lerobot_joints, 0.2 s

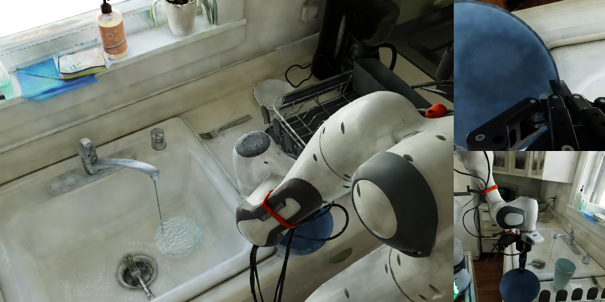R joints -17 -17 -3 -170 -22 151 29, 289 -125 61, -7 -15 -99, 49 86 -16, 5. Camera -56 425 1071, 44 -51 -74, -76 -65 0
{"j1.pos": -17.4, "j2.pos": -17.5, "j3.pos": -3.4, "j4.pos": -169.8, "j5.pos": -21.6, "j6.pos": 150.6, "j7.pos": 29.1, "grip.pos": 5}

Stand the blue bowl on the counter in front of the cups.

{"j1.pos": -17.4, "j2.pos": -17.5, "j3.pos": -3.5, "j4.pos": -169.8, "j5.pos": -21.6, "j6.pos": 150.7, "j7.pos": 29.1, "grip.pos": 4}
